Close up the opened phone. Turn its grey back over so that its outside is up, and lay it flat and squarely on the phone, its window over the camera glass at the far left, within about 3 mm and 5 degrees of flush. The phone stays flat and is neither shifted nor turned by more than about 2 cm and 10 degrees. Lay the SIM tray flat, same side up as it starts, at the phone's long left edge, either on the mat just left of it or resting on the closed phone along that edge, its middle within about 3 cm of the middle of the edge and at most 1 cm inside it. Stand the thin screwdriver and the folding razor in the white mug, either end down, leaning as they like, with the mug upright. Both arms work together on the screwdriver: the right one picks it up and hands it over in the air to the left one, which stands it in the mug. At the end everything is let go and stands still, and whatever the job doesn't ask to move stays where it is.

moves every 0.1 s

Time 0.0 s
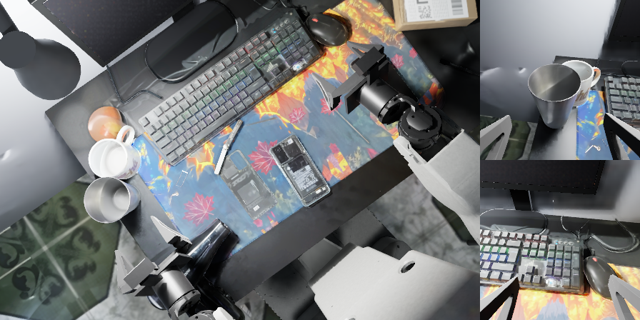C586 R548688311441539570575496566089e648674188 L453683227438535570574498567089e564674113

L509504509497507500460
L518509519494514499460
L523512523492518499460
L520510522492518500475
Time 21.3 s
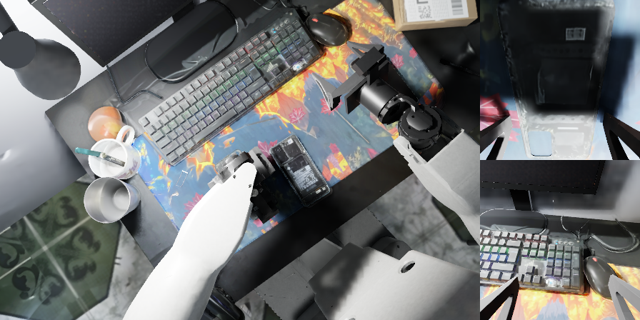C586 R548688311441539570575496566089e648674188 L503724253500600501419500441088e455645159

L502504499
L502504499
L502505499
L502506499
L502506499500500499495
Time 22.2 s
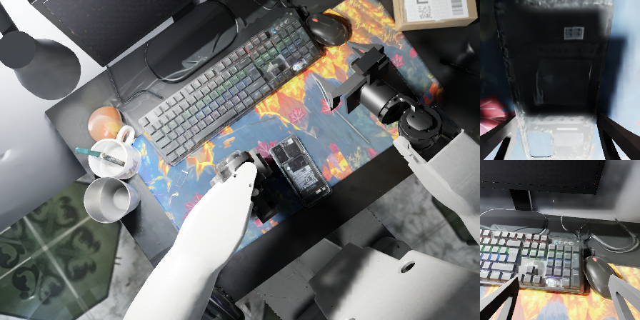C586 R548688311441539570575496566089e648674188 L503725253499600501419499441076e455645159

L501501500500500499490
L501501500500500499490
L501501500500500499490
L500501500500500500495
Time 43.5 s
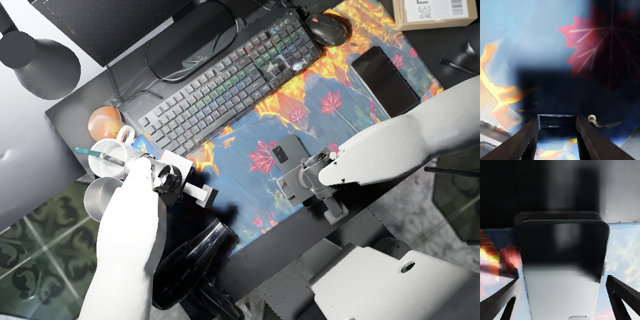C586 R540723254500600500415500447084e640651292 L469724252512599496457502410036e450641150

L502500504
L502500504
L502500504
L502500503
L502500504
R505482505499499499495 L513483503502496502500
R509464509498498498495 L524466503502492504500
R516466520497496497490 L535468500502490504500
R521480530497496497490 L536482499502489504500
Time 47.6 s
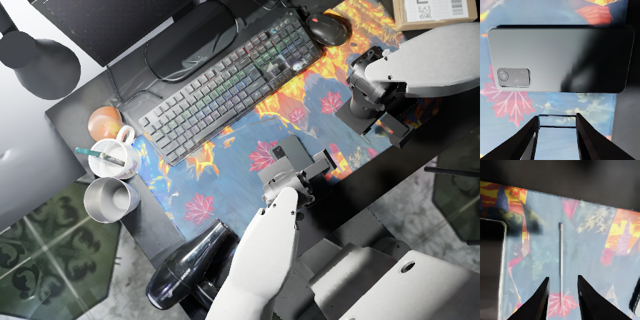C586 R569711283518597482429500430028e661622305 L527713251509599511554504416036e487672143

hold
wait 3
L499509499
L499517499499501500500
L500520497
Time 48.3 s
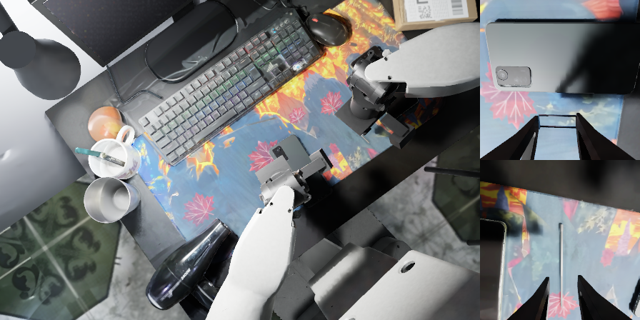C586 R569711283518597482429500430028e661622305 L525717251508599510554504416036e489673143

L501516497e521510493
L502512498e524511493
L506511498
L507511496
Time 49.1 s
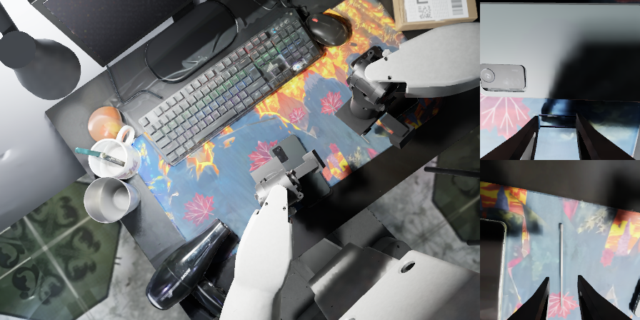C586 R569711283518597482429500430028e661622305 L524723251508599510555504416040e499677140

L508504497499502499525
L502501499499501500517
hold
hold
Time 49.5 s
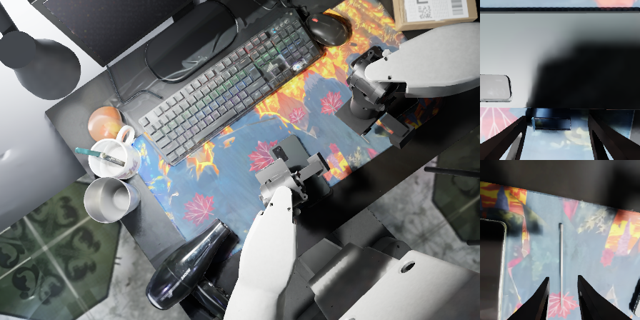C586 R569711283518597482429500430028e661622305 L526724250509599509554503416059e501677139

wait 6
R500503500
R500506500
R499508500
R499509501
R498509500
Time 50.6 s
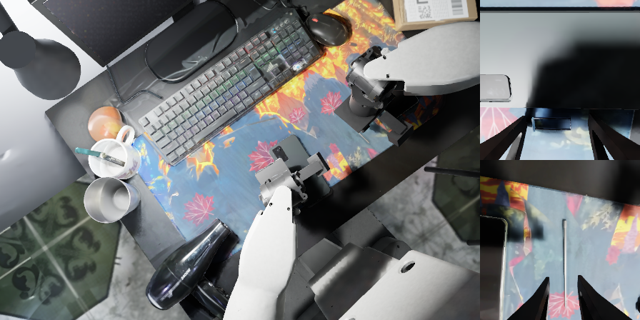C586 R568713285518597483428501430028e660623304 L526724250509599508554502416060e500677139

R499509499
R500510498
R500510499
R499509499
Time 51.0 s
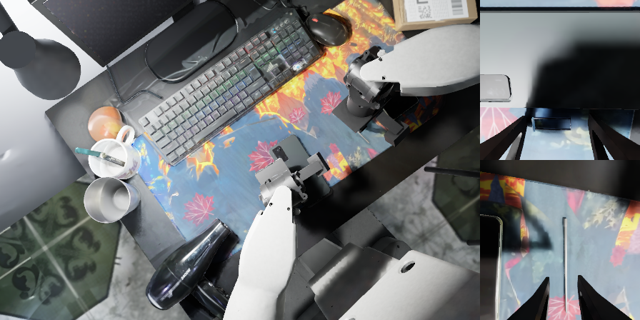C586 R568716285518597483428501431028e660624304 L526724250509599508554502416060e500677139

R499509498e495500503
R499509498e495499503
R498508500
R494505505
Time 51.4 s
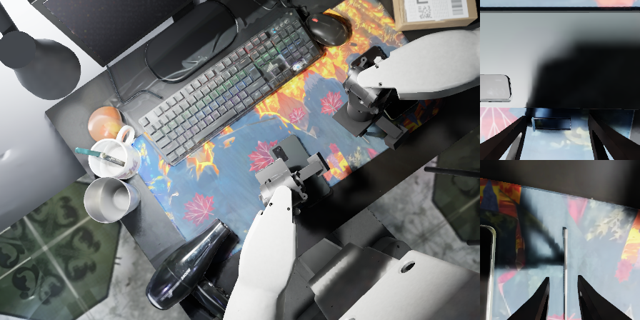C586 R570720283519596481429501430028e658625305 L526724250509599508554502416060e500677139

R496506502
R498508500
R498508499
R498508500
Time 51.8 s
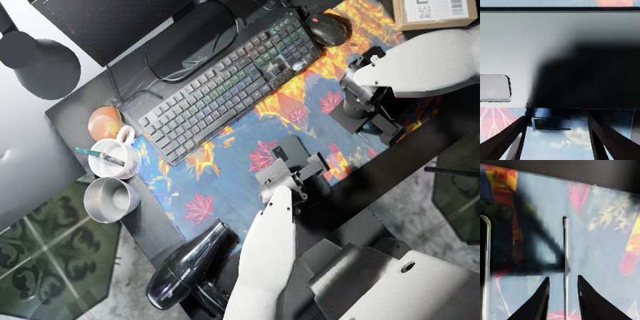C586 R568722285518597482428501430028e657625305 L526724250509599508554502416060e500677139

R499508499
R500507498
R500506498e496498503
R500506498e496497504
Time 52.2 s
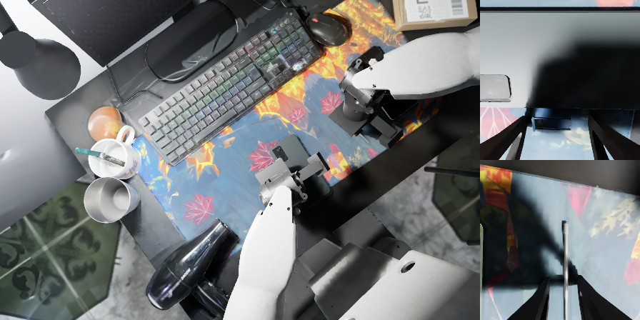C586 R569724284518597482429500430028e657626305 L526724250509599508554502416060e500677139

R498504500
R497503502
R497504502
R500500500
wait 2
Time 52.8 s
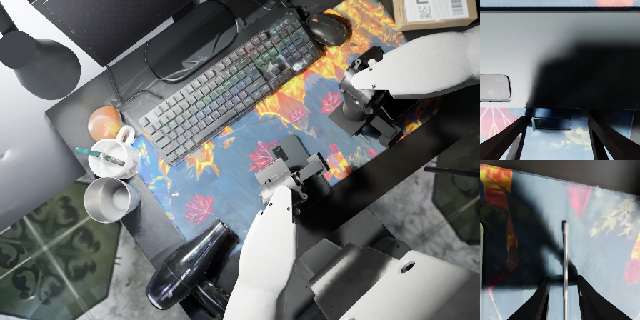C586 R569724284518597482429500430028e656625305 L526724250509599508554502416060e500677139

hold
R499501500500500500473
R499501500500500500473
R499500499499500500486
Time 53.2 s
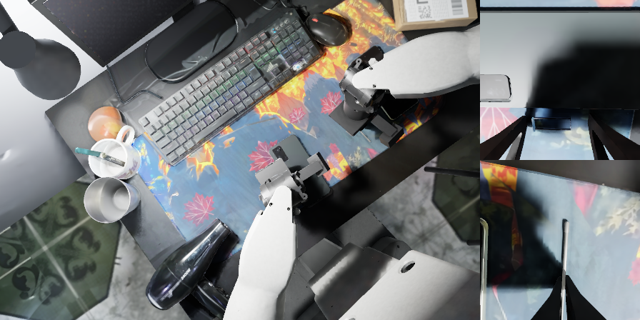C586 R569724285519597483429502430004e656625305 L526724250509599508554502416060e500677139

R498500497
R498500498
R498500498
R498500498
R498500497
R499501497
R499501498
R498500498
R498500498
R498500498
R498500498
R494484496497503502497 L499486500501500499500
R490467494495507503497 L497472500502500498500
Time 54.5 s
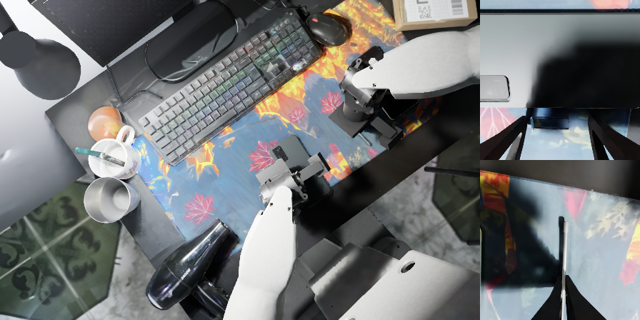C586 R568722281517596477427497432004e657625305 L527722249510599508553501415060e500677139

R485466494492511504497 L493468502505499494495
R480474502492515504497 L487472502508498491495e507501484
R479484499491516504497 L483480499508497491492e512502479
R478488493490516503497 L492487492507499489492
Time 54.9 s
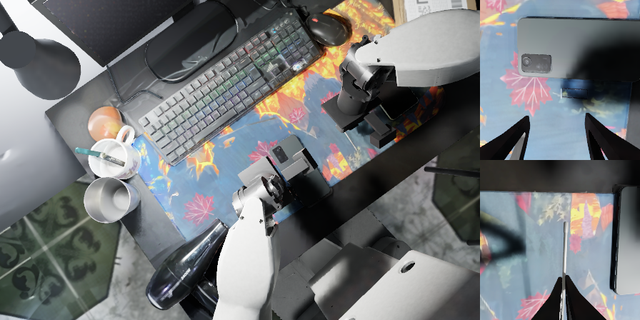C586 R559711279504593463415483450004e657622307 L520710252521596520556505418051e501677135

R477489492490516503497 L496487491506500488492
R476490492490516503497 L489485494507499489492
R474490491489515503497 L483485496508498490494
R476492489488515502497 L484485497508498490500
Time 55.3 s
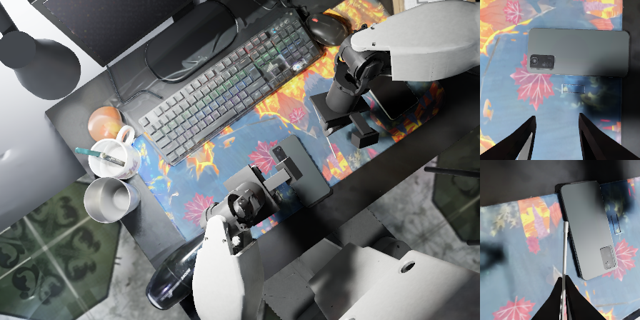C586 R548707276488586450407472474004e656623307 L515704251535589530558504419041e503677129

R475493489489516501497 L486487495507498490500
R475492489489516501497 L487487495507499489500e498496485
R475491489488515501497 L486486496508499489500e497496486
R475492489488515500497 L482486495507498490500
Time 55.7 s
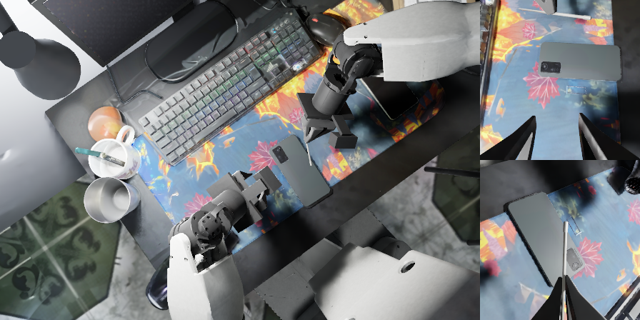C586 R536703272473576441405467501004e654626306 L509697250548579540560504420041e504676124

R475492489488515500497e495515493 L480486496507497491500
R474491487487515500497e495516492 L485488496507498490500
R476493485486515499497 L486488497508499489500
R477495485487514498497 L486487497508499489500
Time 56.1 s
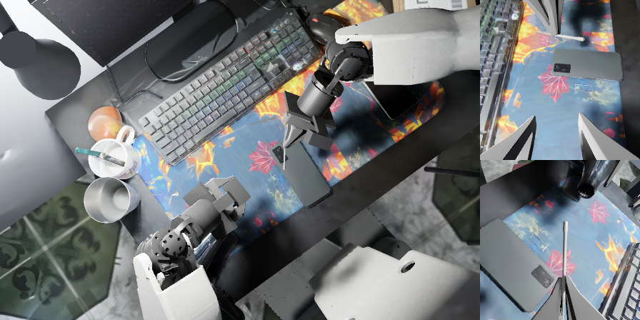C586 R525698268458565436409469528004e652631304 L501692249556567548563504422041e505676122

R475493486487514498497 L485486498507498489500e500499495
R473490487487515498497 L485486498507498489500e498498495
R473489488486514497497 L483486497508498490500
R474491486486513497497 L482487497508498490500
